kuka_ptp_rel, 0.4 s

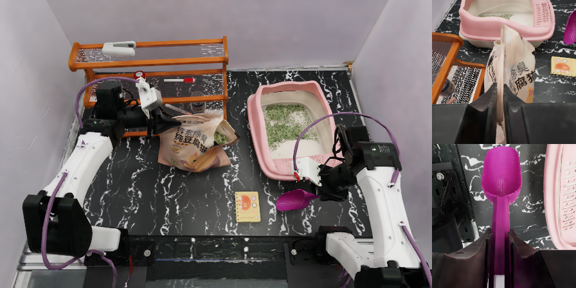R joints -2 57 59 -90 -24 -85, 129 -276 164, 6 39 -92, 99 -10 2, 20. L joints -5 78 61 -14 68 32, 318 127 251, 24 -95 -19, -97 -23 -6, 6. Camera -166 10 934, 51 1 -86, 0 -100 -1

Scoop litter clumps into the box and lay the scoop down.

R: PTP_REL {A1 0.00, A2 0.00, A3 0.00, A4 0.00, A5 0.00, A6 0.06}
R: GRIP(0.0)
L: PTP_REL {A1 0.59, A2 -0.04, A3 -0.61, A4 0.64, A5 0.56, A6 -0.35}
L: GRIP(0.0)
